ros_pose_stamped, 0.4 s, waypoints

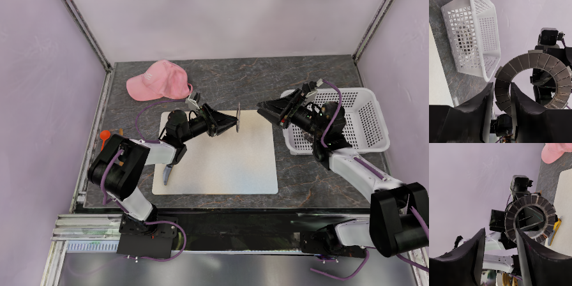R 329 -49 281, 55 83 2, 15 -7 -99, 38. L 337 43 184, 58 -81 -4, -9 -11 99, 20. Camera -133 5 945, 44 10 -89, 11 -99 -6
right_pose: {position: {x: 0.3285, y: -0.0489, z: 0.2814}, orientation: {x: -0.683, y: 0.145, z: -0.262, w: 0.666}}
right_gripper: {position: 0.0382}
left_pose: {position: {x: 0.3369, y: 0.0435, z: 0.1837}, orientation: {x: 0.700, y: 0.171, z: 0.259, w: 0.643}}
left_gripper: {position: 0.0197}

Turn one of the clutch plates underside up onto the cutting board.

right_pose: {position: {x: 0.3488, y: -0.1513, z: 0.2089}, orientation: {x: -0.805, y: 0.128, z: -0.396, w: 0.422}}
right_gripper: {position: 0.0337}
left_pose: {position: {x: 0.3521, y: 0.1150, z: 0.1116}, orientation: {x: 0.852, y: 0.064, z: 0.325, w: 0.406}}
left_gripper: {position: 0.0000}
